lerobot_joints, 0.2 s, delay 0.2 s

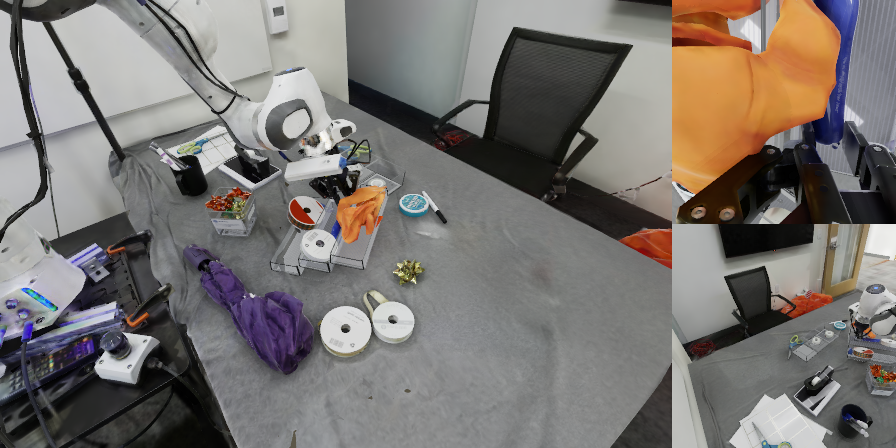R joints -9 40 -3 -109 -29 160 -23, 656 -142 62, 18 -24 -96, -58 76 -30, 26. Camera 269 -714 629, 39 62 -68, 82 -57 -6
{"j1.pos": -8.6, "j2.pos": 40.4, "j3.pos": -2.9, "j4.pos": -108.7, "j5.pos": -28.6, "j6.pos": 160.0, "j7.pos": -23.0, "grip.pos": 30}

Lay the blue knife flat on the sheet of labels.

{"j1.pos": -7.5, "j2.pos": 39.1, "j3.pos": -3.2, "j4.pos": -111.2, "j5.pos": -29.3, "j6.pos": 160.6, "j7.pos": -21.3, "grip.pos": 30}
